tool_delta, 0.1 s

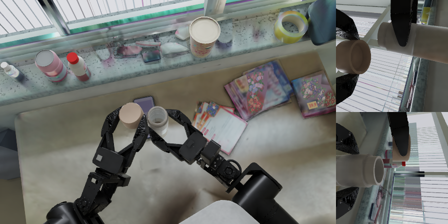R -33 808 232, -75 11 65, 65 0 76, 63. L -93 719 226, 38 -17 91, -89 19 41, 62. Camera 1021, 0 95 30, 100 0 0

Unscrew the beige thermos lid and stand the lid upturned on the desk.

R491497495501499500486 L507522474500506484488
